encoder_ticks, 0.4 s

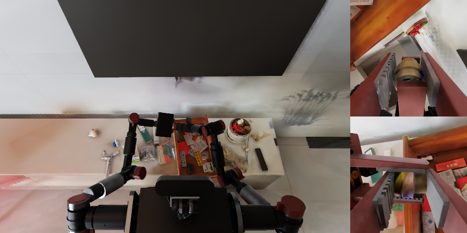R joints 146 -115 -98 -78 -2 98 23, 514 -14 231, 55 33 -77, 8 -94 -34, 26. L joints -129 -114 86 -69 -50 89 -75, 518 -11 220, 3 -96 -28, 84 -13 53, 24. Camera -102 19 1236, 57 1 -82, 0 -100 -1
3714,737,933,1160,2026,3165,2315,26,582,751,3024,1260,1478,3058,1189,24

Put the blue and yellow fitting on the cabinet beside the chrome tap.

3714,737,933,1160,2026,3166,2313,18,585,749,3024,1254,1481,3058,1187,17
